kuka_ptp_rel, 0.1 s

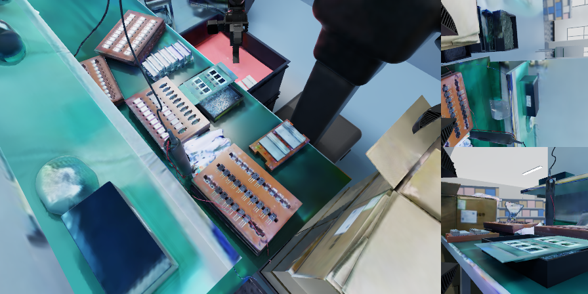R joints 69 -55 -29 -109 -114 36 52, 239 -311 80, 66 76 -1, 0 -1 -100, 94. L joints 33 48 79 -151 104 59 13, 371 328 355, 92 -27 -27, -28 -96 -1, 94. Camera 780 220 757, -30 -35 -89, -75 66 -1

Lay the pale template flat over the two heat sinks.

R: PTP_REL {A1 -0.97, A2 -0.04, A3 1.35, A4 0.57, A5 0.24, A6 -0.62, A7 0.12}
R: GRIP(54.9)
